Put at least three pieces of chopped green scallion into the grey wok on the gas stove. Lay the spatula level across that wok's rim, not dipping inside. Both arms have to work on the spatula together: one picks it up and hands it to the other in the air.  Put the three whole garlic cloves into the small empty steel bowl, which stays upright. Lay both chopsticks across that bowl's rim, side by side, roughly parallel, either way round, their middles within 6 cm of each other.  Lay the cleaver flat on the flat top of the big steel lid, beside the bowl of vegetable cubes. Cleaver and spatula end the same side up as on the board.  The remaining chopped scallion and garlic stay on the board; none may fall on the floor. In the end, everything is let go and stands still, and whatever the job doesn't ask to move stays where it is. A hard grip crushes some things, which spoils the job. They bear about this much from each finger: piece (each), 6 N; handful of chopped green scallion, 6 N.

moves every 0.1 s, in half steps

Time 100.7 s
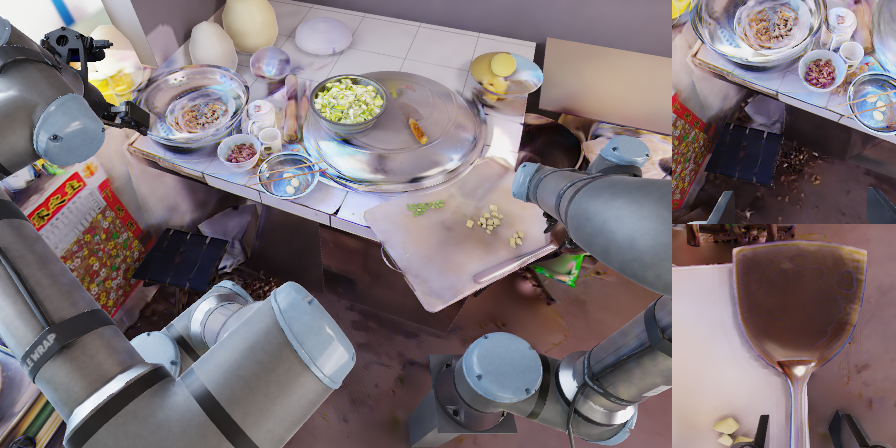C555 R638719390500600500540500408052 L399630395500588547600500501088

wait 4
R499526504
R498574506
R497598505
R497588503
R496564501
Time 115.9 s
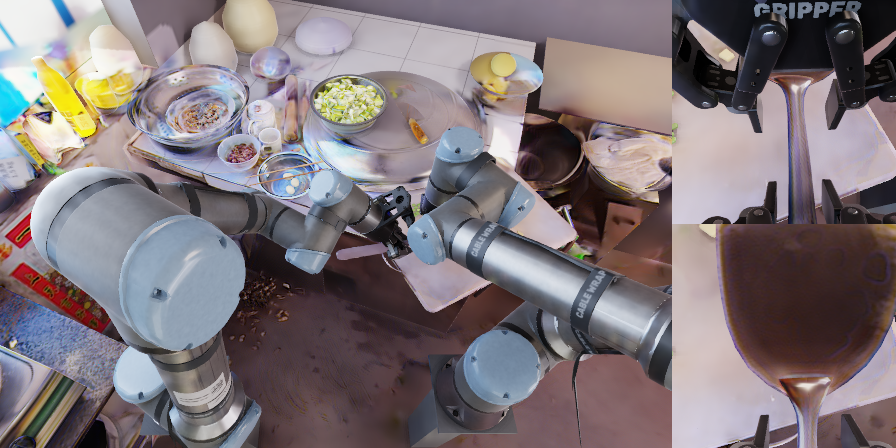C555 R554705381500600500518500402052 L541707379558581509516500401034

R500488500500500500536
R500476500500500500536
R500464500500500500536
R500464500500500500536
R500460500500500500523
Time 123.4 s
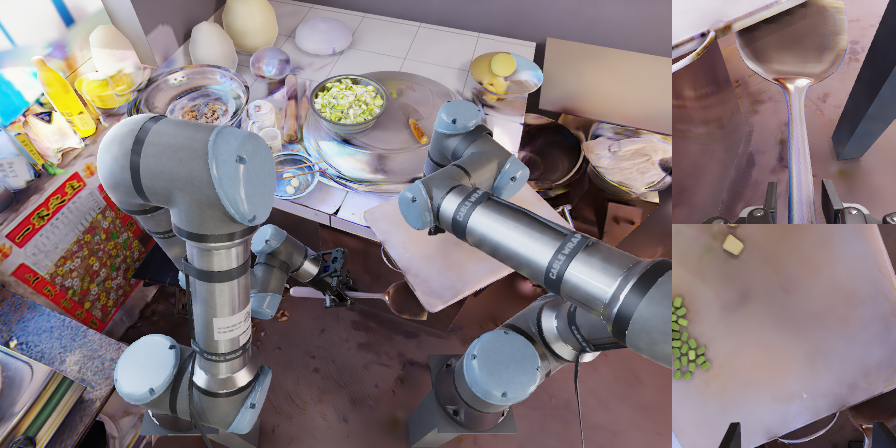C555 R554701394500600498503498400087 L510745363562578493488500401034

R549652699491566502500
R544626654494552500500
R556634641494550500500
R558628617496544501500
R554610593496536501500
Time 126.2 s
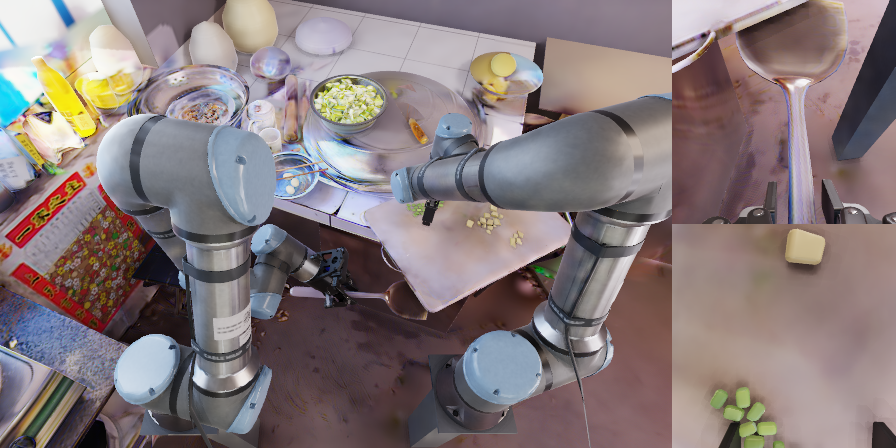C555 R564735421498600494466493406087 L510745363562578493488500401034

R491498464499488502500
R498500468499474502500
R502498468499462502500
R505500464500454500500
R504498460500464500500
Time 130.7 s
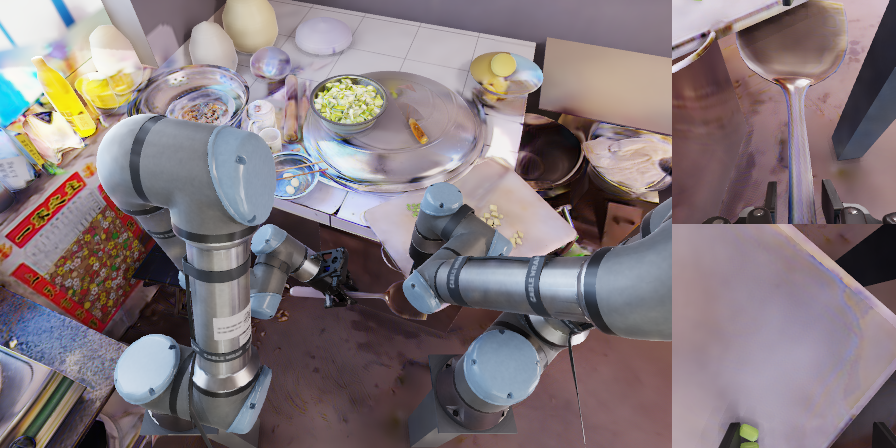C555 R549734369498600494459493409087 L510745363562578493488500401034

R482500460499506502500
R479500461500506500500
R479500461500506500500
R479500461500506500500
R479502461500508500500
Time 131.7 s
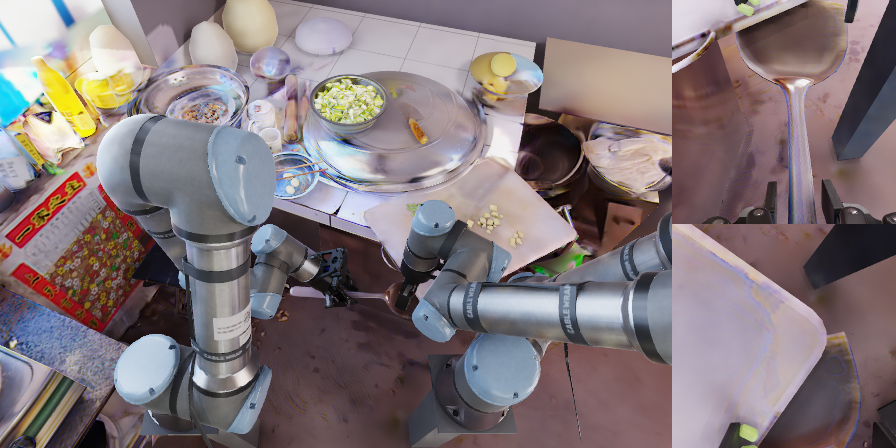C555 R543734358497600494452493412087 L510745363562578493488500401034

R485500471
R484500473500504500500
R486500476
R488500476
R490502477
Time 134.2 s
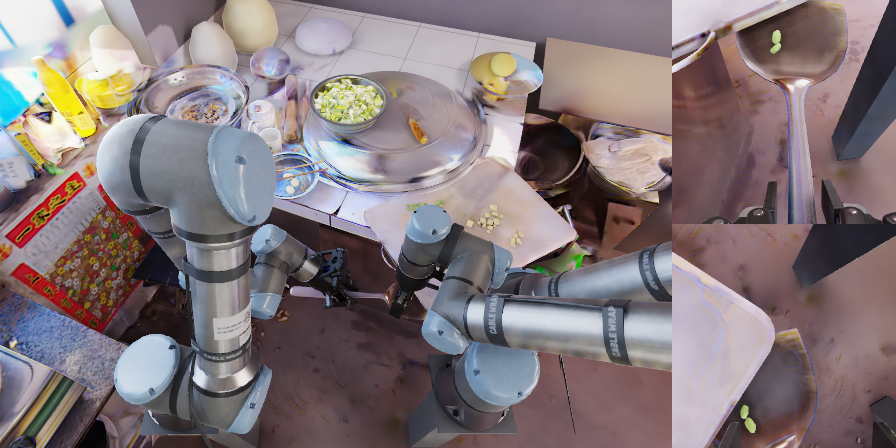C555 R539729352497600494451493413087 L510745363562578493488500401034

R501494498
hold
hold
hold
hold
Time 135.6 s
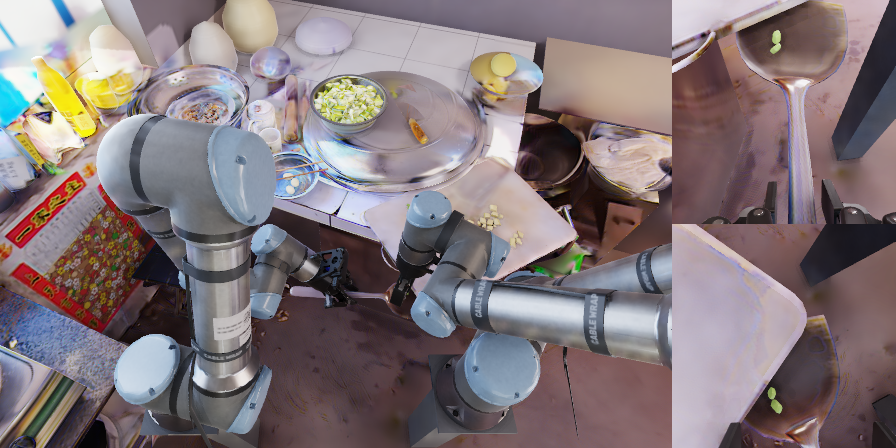C555 R540727360497600494453493412087 L510745363562578493488500401034

R556486670500482500500
R579496685500482500500
R601506690500482500500
R617516682500484500500
R624522663500484500500
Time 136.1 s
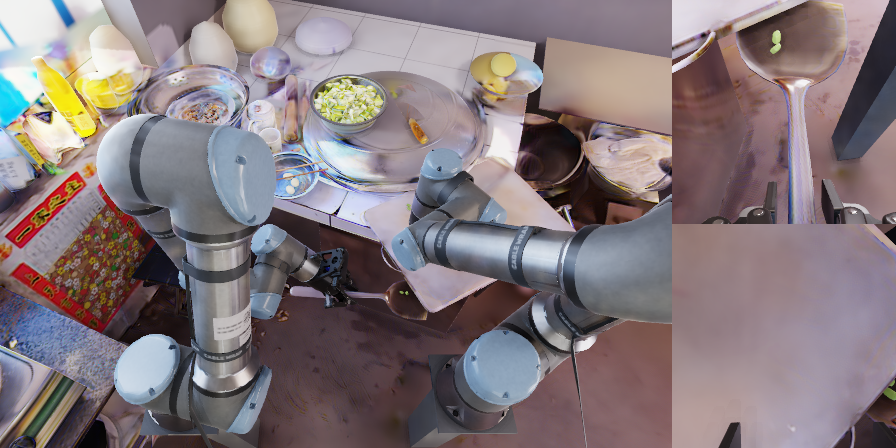C555 R551726387497600494461493408087 L510745363562578493488500401034

R619526635500486500500
R598522600500490500500
R568518564500494500500
R542512538
R522508518
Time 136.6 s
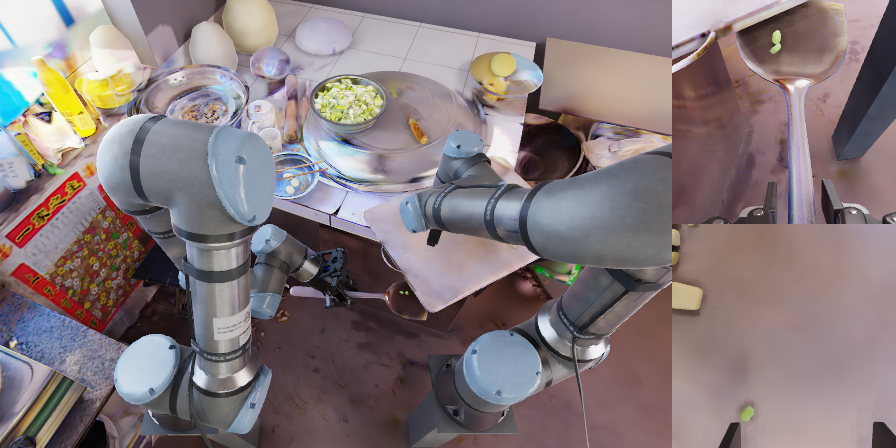C555 R564728401498600494466493406087 L510745363562578493488500401034

R510504509
R505502503
R503502503
hold
hold
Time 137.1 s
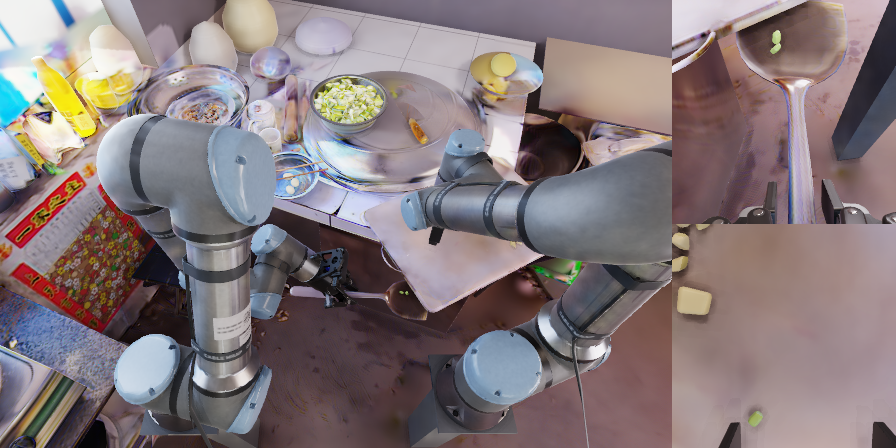C555 R565729402498600494466493406087 L510745363562578493488500401034

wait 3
R500508500
R500516500
R500522500
R501526498
R501528498
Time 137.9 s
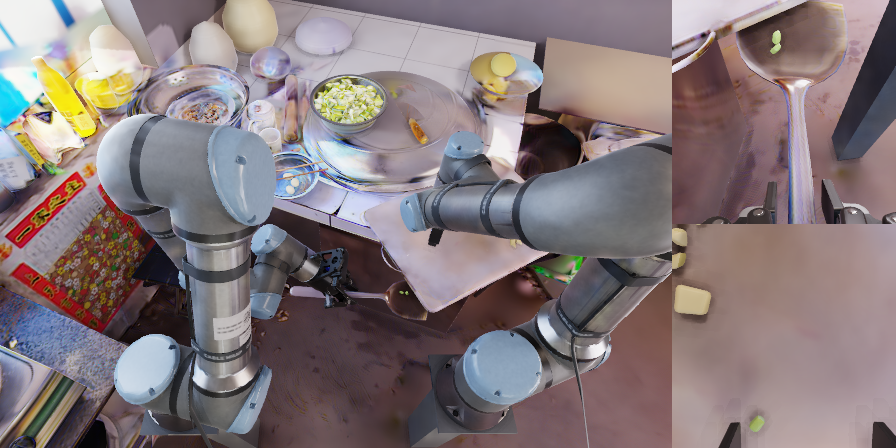C555 R565731402498600494466493406087 L510745363562578493488500401034

R501530498
R497524489
R493516480
R491510471
R488504466
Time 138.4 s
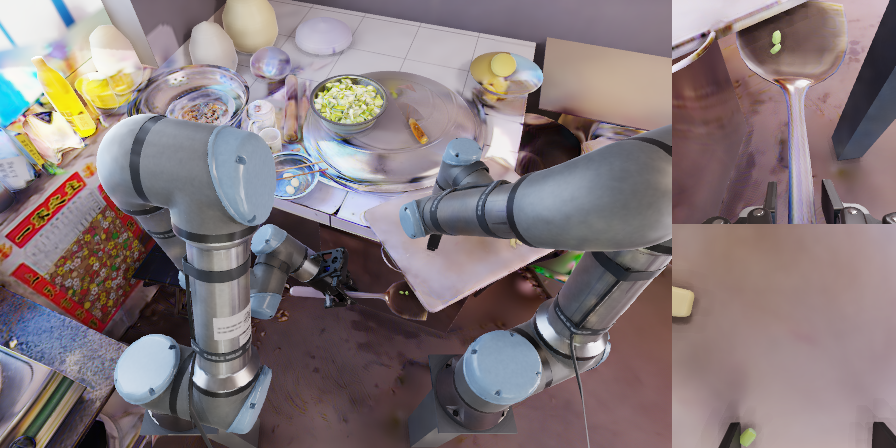C555 R564734400498600494466493406087 L510745363562578493488500401034

R487500463
R486500461
R484500460500502500500
R482500460
R482498460
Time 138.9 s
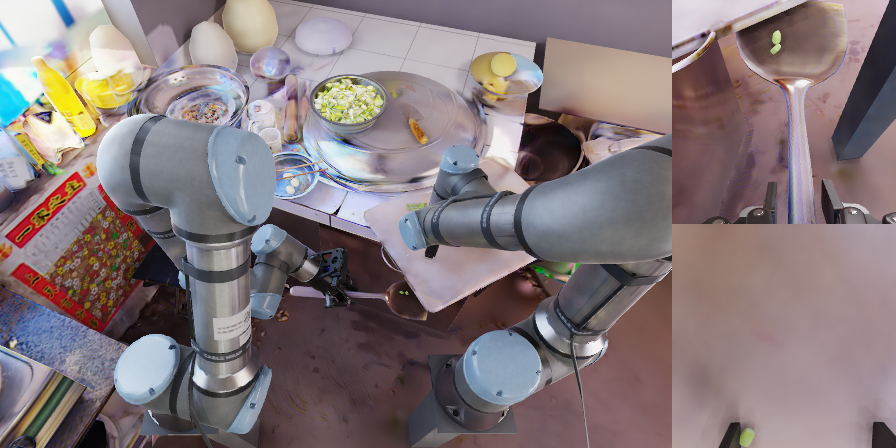C555 R562735395498600494466493406087 L510745363562578493488500401034

R482498460500504500500
R482498460
R482498460500506500500
R482500460
R481500462500506500500
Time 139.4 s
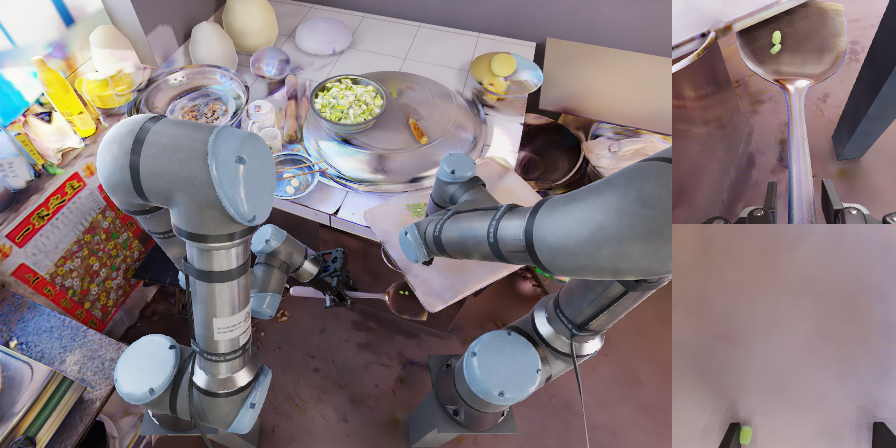C555 R560734390498600494464493407087 L510745363562578493488500401034

R481500462
R481500462499506502500
R481500462
R482498460499506502500
R482498460
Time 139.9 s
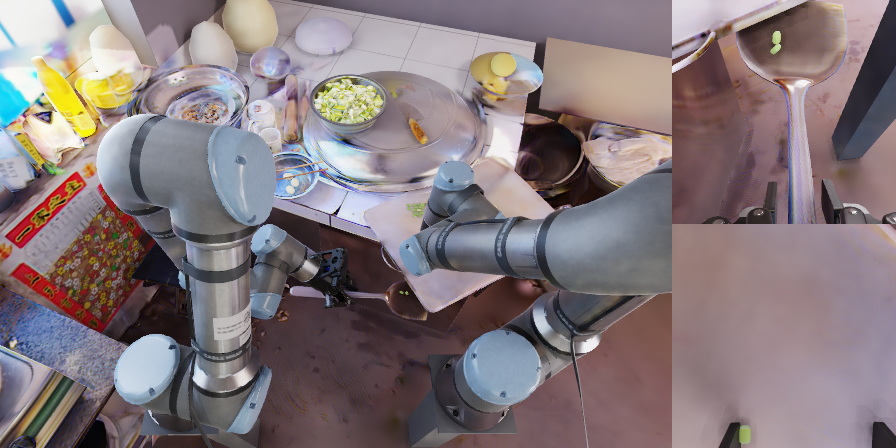C555 R557734384497600494461493408087 L510745363562578493488500401034

R482498460500506500500
R481500462
R479500461500506500500
R479500461
R479500461500506500500
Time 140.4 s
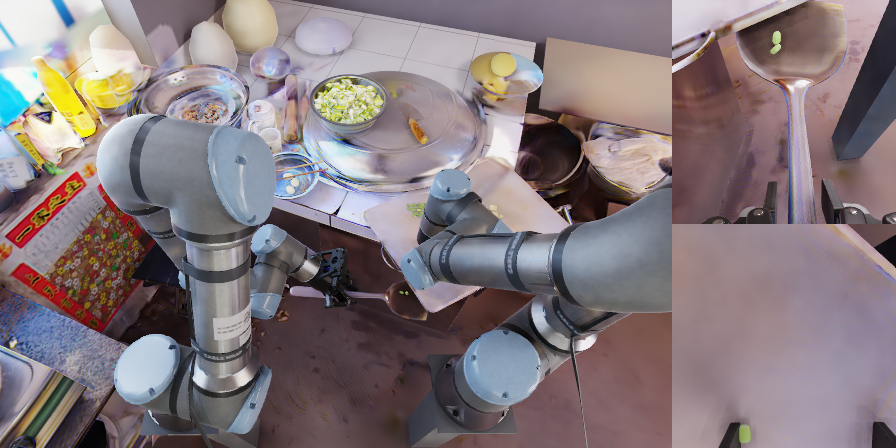C555 R554734378497600494458493409087 L510745363562578493488500401034

R479500461
R479500461500506500500
R479500461
R479498461500506500500
R479498461
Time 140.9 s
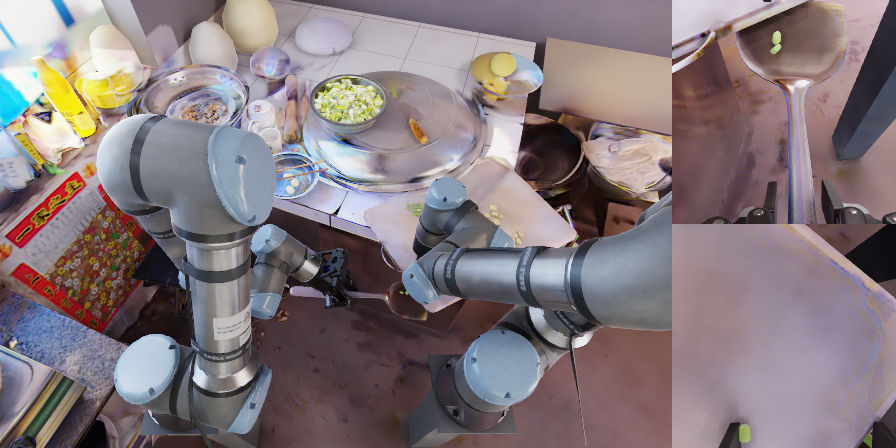C555 R551734372497600494456493410087 L510745363562578493488500401034

R479500461500506500500
R481500462
R481500462500506500500
R479500461
R479500461499506502500
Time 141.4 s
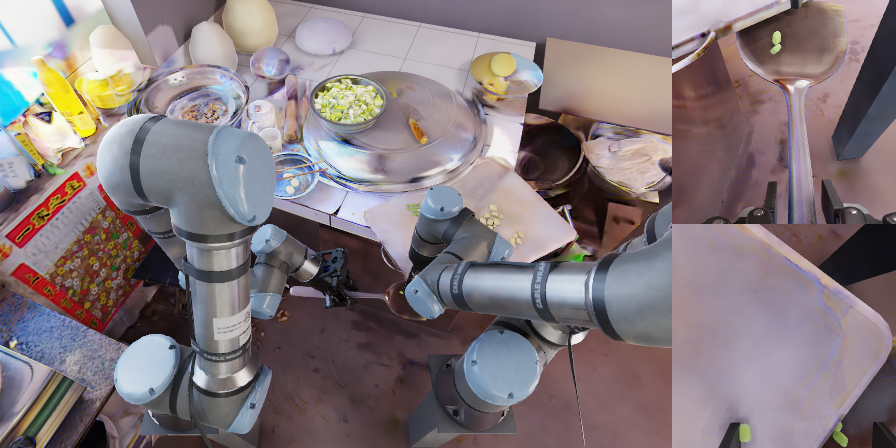C555 R548734367497600494453494412087 L510745363562578493488500401034

R479500461
R479500463
R479500463500504500500 L500500500501500498490
R479500463500504500500
R479500463500506500500
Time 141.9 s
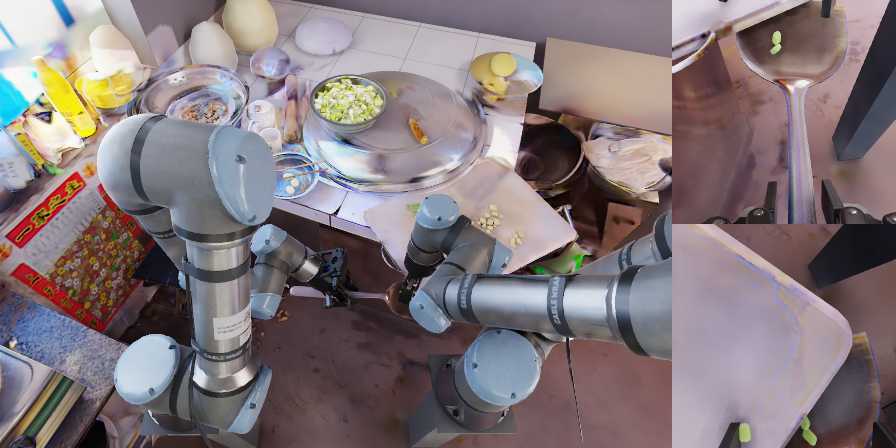C555 R545734362497600494451493413087 L510745363563578493488501401034

R479500463
R479500463
R479500463500504500500
R485500471
R484500473
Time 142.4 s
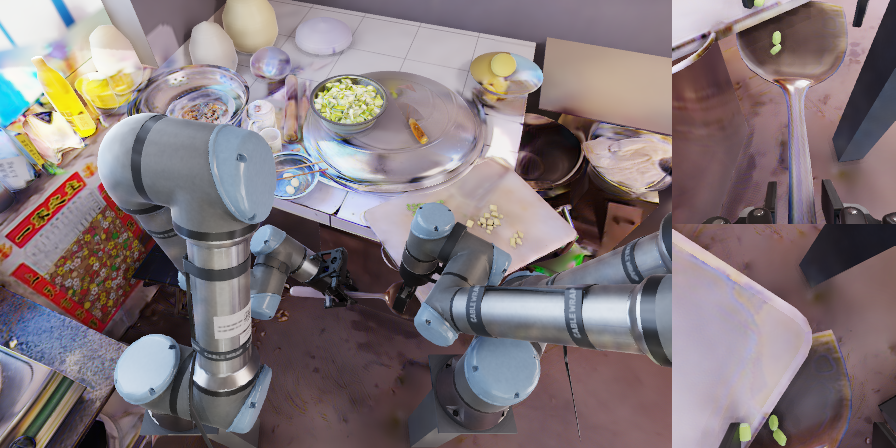C555 R542734357496600494450493414087 L510745363563577493488501401034

R486500474498504499500
R488500476
R488500476
R487500478
R489500478
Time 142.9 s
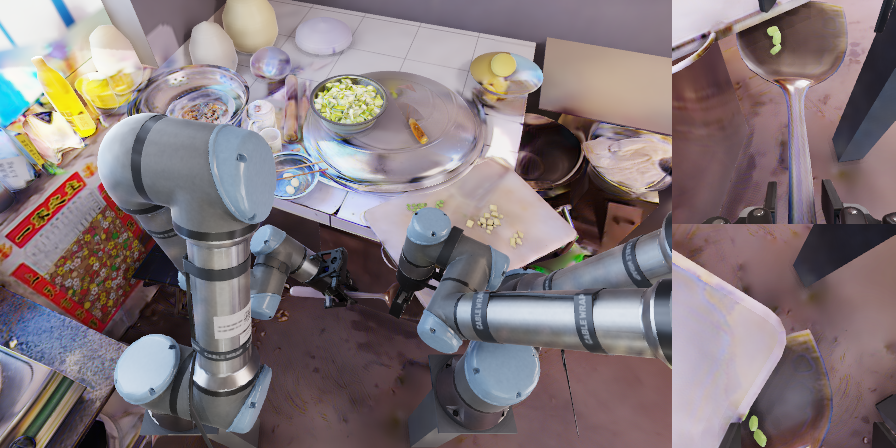C555 R540734353497600494448493415087 L510745363563577493488501401034

R492496483
R495492488
R498490493
R499488496
R499486498
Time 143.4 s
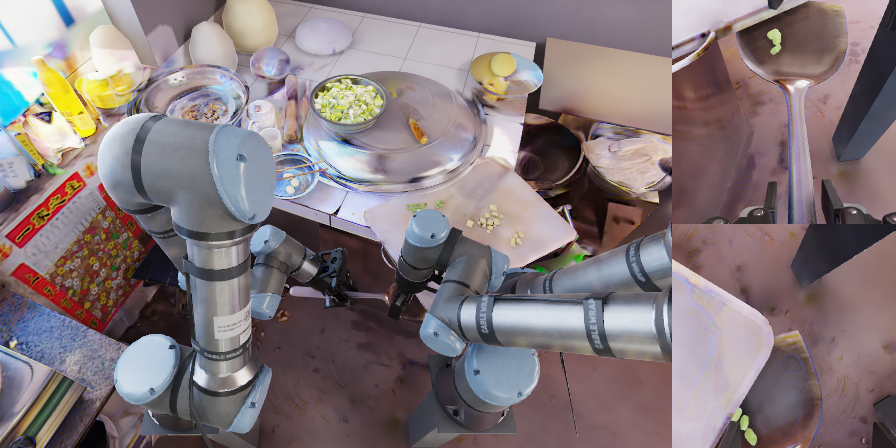C555 R539733352497600494448493415087 L510745363563577493488501401034

R499486498
R499488498
R499488498
R499490498
R498490499
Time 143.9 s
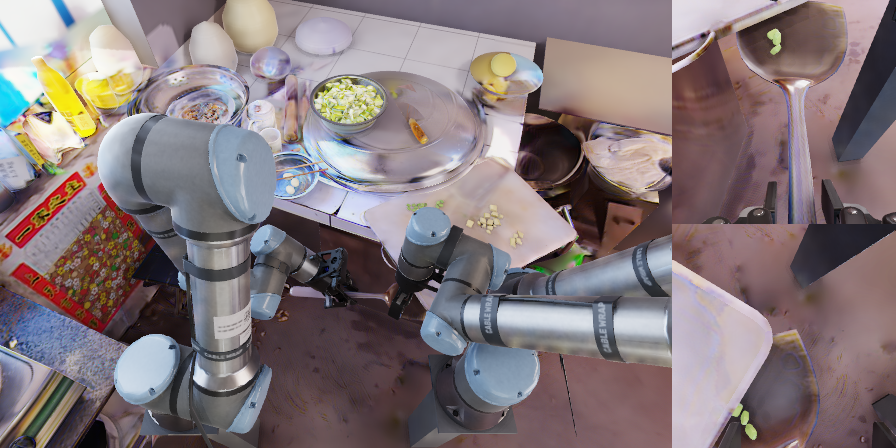C555 R539731352497600494448493415087 L510745363563577493488501401034

R498490499
R498490499
R500490500
R501492498
R501492498
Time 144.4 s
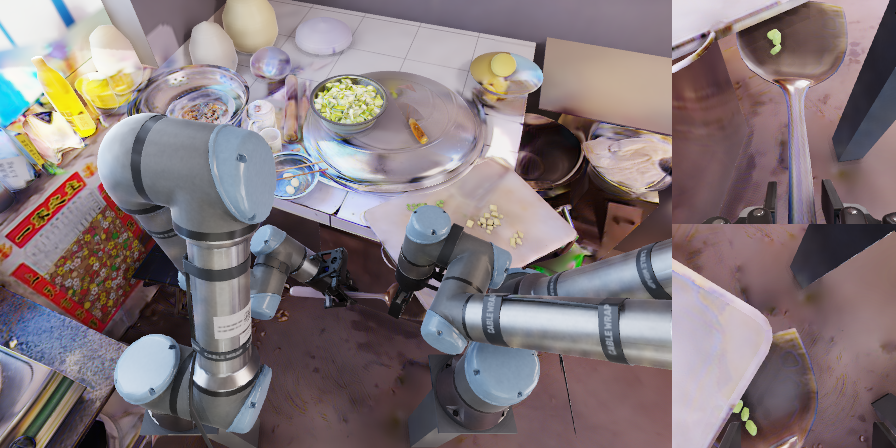C555 R539730352497600494448493415087 L510745363563577493488501401034

R501492498
R498492499
R498492499
R498494499
R498496499
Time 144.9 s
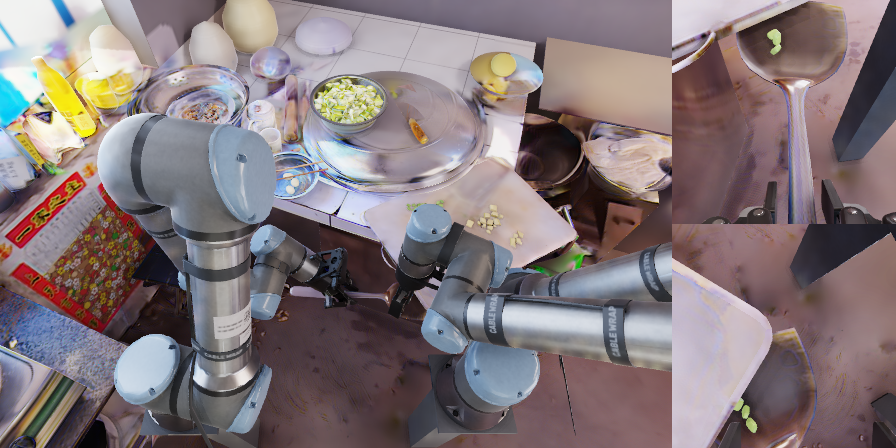C555 R539729352497600494448493415087 L510745363563577493488501401034

R501496498
hold
hold
hold
hold
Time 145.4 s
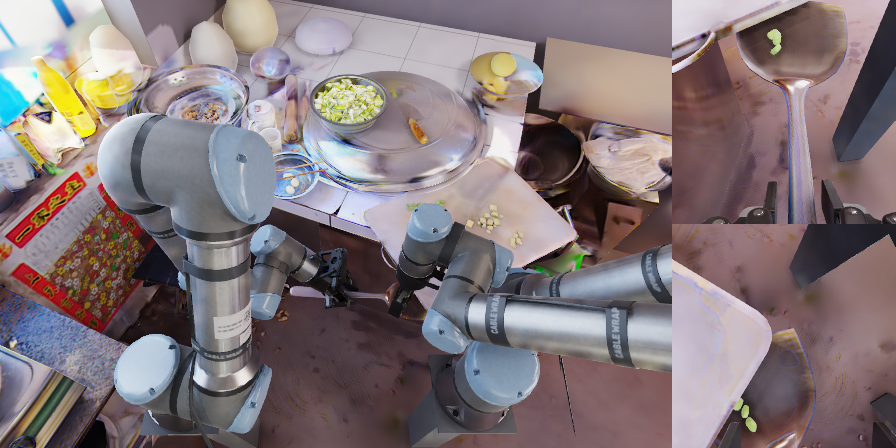C555 R539729352497600494448493415087 L510745363563577493488501401034

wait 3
L487500501
L454502500
L412502495
L377502486
L361500471
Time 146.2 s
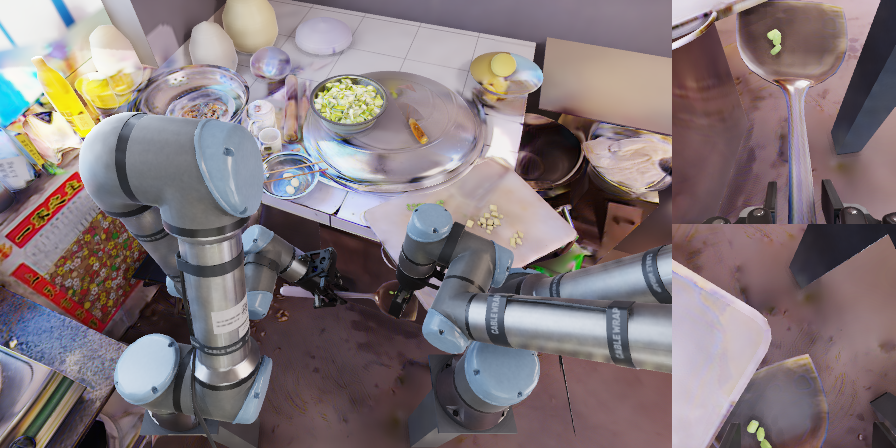C555 R539729352496600494448493415087 L504745363563577493488501401034

L369498463
L396498462499500498490
L432500469
L460500479
L481500487
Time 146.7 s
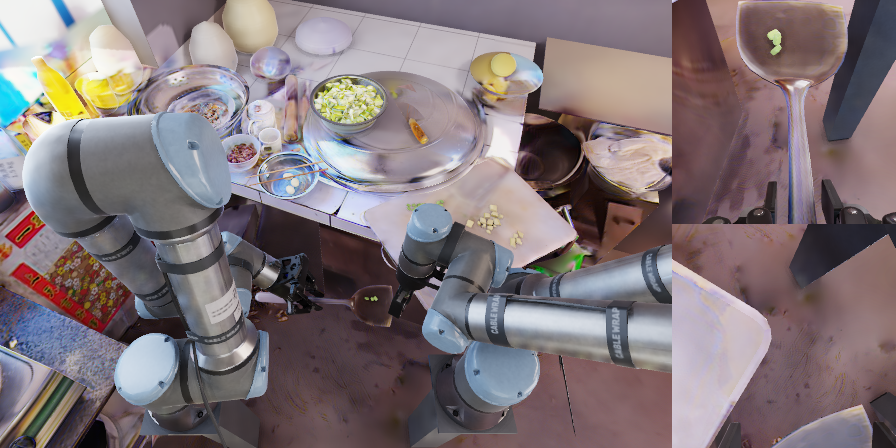C555 R539729352496600494448493415087 L487745358564577493488501401034

L489500493
L495500495
L497502497
hold
hold
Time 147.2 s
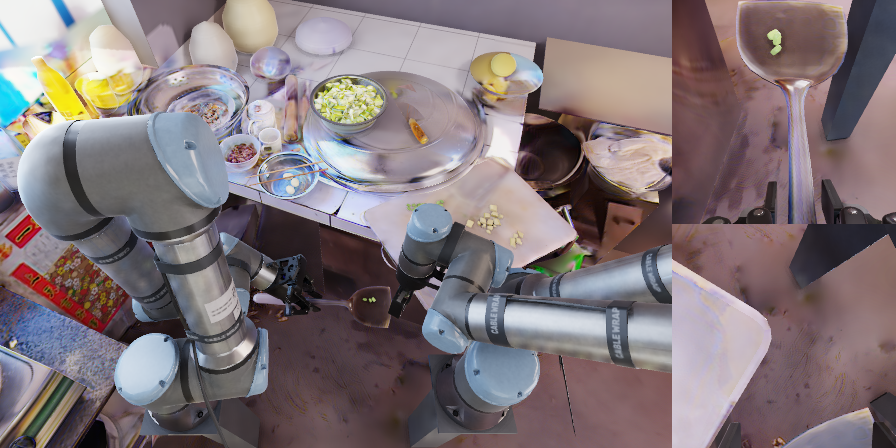C555 R539729352496600494448493415087 L487745358564577493488501401034

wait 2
L496498509500496500490
L483488533499486502490
L461472570499472504490
L431450612500454508490
L395426652499436510490
L357398681499418512490
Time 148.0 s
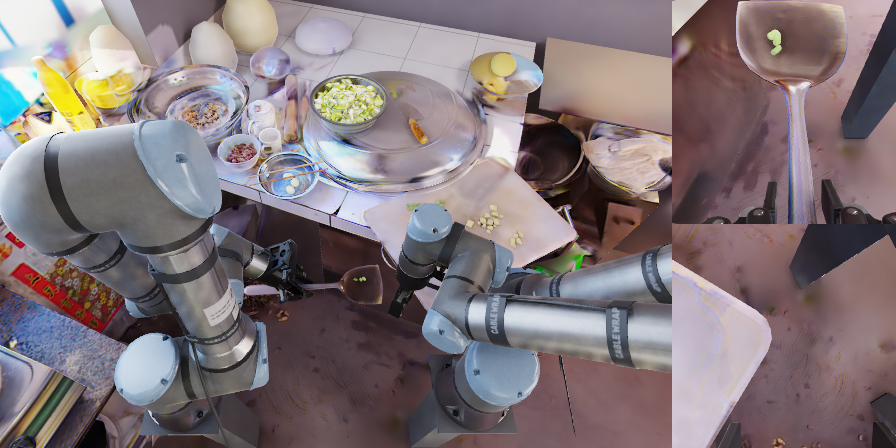C555 R539729352497600494448493415087 L479740369562579503505500400034

L379412646497432510490
L348388652497420510490
L318362648498410508490
L347384615498426506490
L316354610500412506490
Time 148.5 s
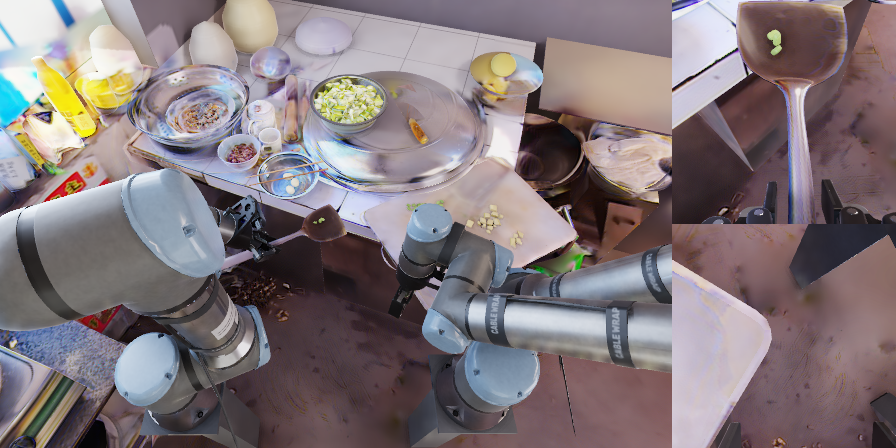C555 R539729352497600494448493415087 L456724392552582526546499411034

L293328594501400504490
L331356569501418504490
L311330551503406503490
L303312526506398502490
L344346512506418502490
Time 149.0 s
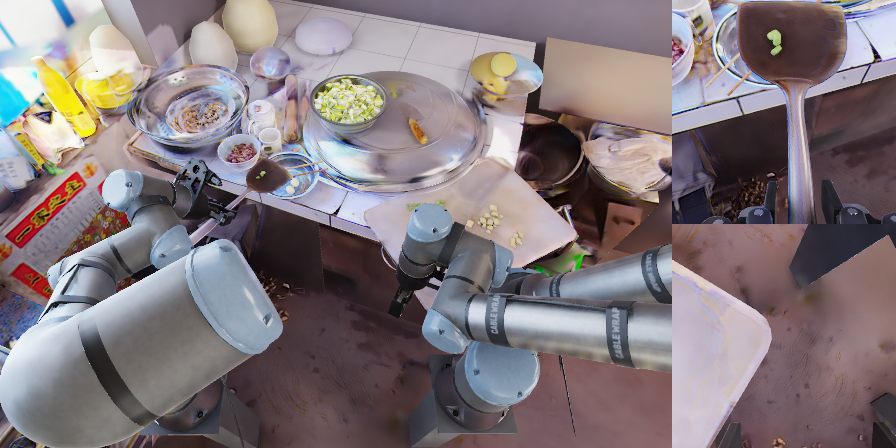C555 R539729352497600494448493415087 L431703402535582545579501438034

L339330490508410500490
L349324468509406498490
L354316449511400497490
L370320435513400497490
L395338429515410498490
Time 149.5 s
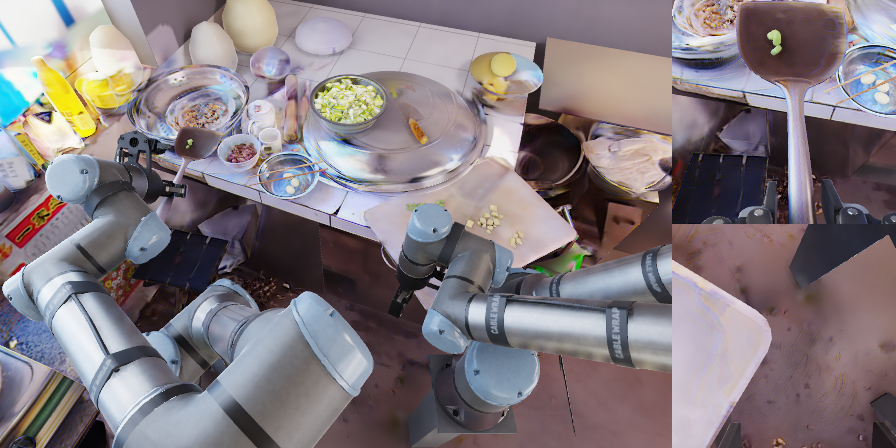C555 R539729352497600494448493415087 L405674398506580560599502488034

L424366434513424497490
L450402447511444499490
L472436466508464500490
L485462479504480499490
L492478490504490501490
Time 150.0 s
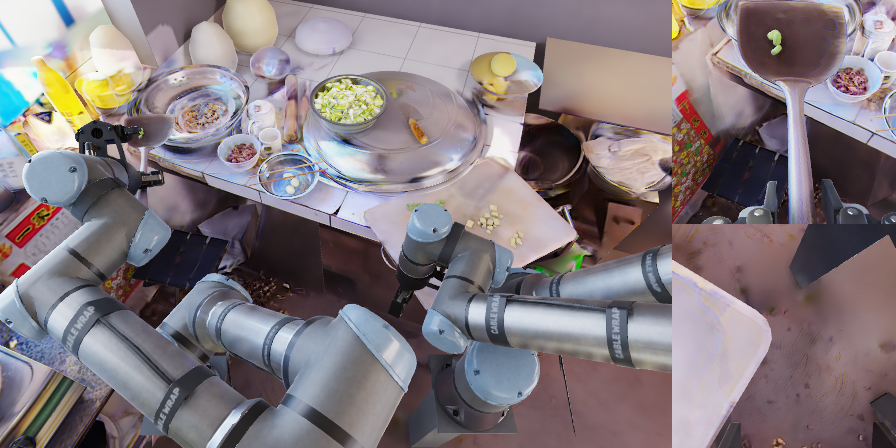C555 R539729352497600494448493415087 L397661391489577563599501516034

L497488495
L499492498
L501494498
L502496501
hold
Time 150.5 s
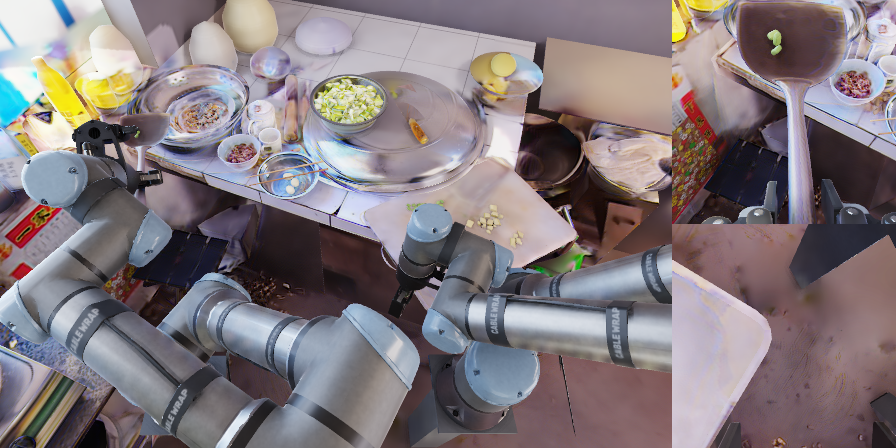C555 R539729352497600494448493415087 L397660391488576564598501518034

hold
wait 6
L486504496499494498490
L450510485495480497490
L399518469493456496490
L338526440489430493490
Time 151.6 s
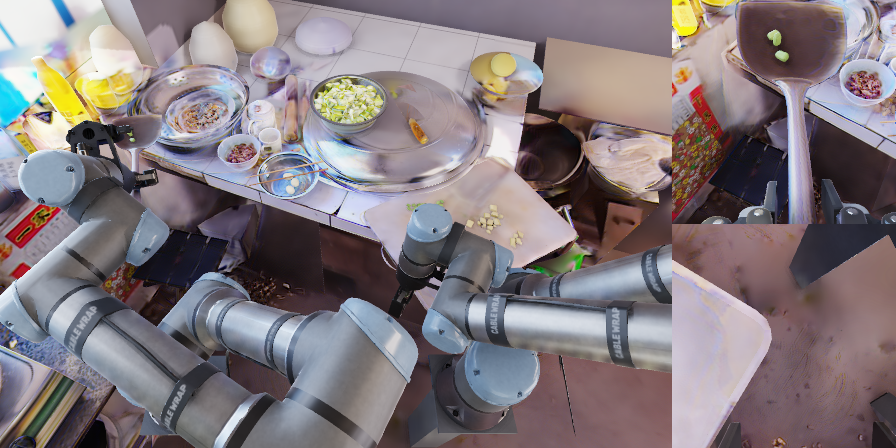C555 R539729352497600494448493415087 L392660389484577562597500525034

L283534405487402493490
L241540361486378490490
L290534378490398491490
L280534340491384494490
L278532298493372494490
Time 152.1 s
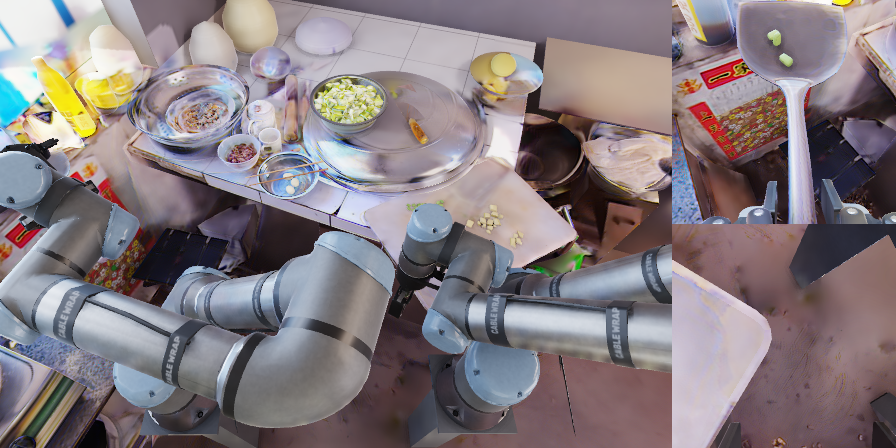C555 R539729352497600494448493415087 L358665372458581541570500572034

L326526330495396497490
L325526288496382499490
L337524256498372501490
L375518299499396504490
L386516273498388506490
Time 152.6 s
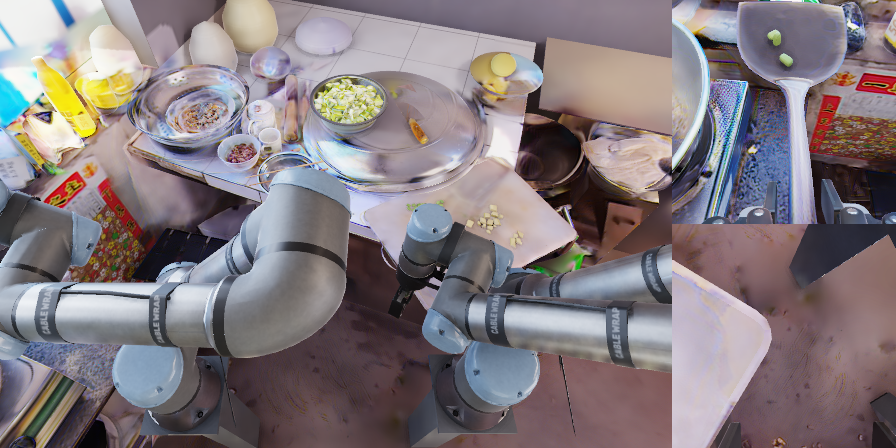C555 R539729352497600494448493415087 L331668341443582508515501599034

L409512265500388508490
L425510261499390510490
L445508278499400510490
L466506325499422510490
L484504382498448506490
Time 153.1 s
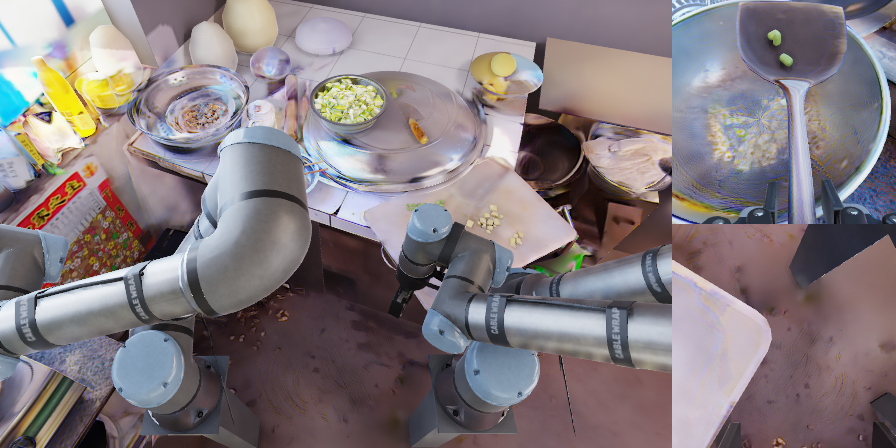C555 R539729352497600494448493415087 L320669309443579477464501593034

L494502430499468504490
L498502462499484502490
L501502482500492500490
L501502490
L502502494
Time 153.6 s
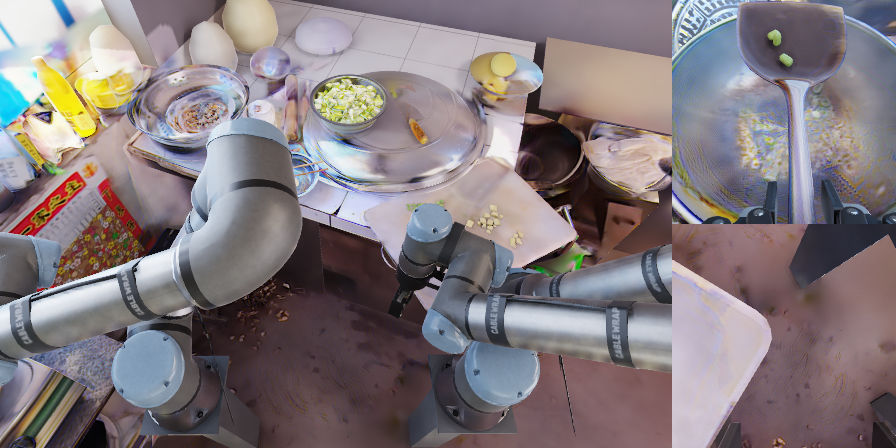C555 R539729352497600494448493415087 L320669303445579471455501589034

L501502498
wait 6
L500500500
L501504498500500494490
L501510496498498485490
L503514495496498476490
L504518493493496465490
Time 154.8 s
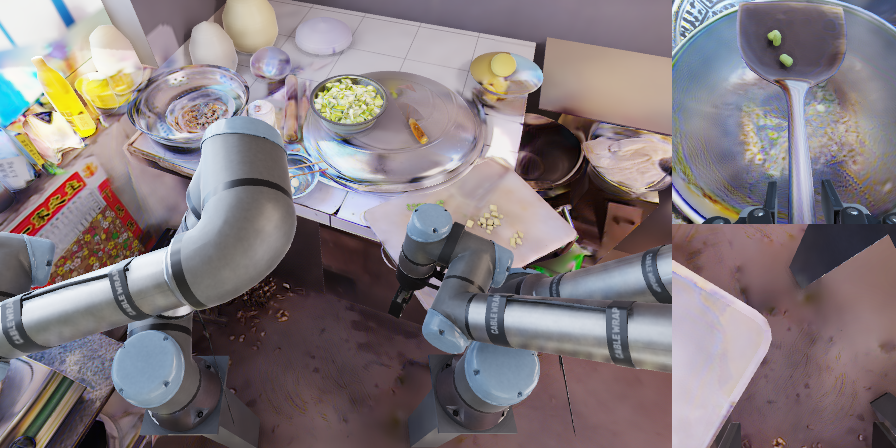C555 R539729352497600494448493415087 L320671302450581471454504589034

L506522491489496456490
L511522490485496446490
L513520491479498439490
L515514490475500431490
L515506490470504426490
